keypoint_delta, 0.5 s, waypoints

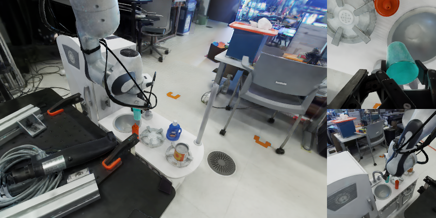R -80 550 678, 6 97 24, -97 0 24, 49. Camera 675, 6 61 79, 99 -10 0

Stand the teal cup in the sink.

R441527527462501508540501489
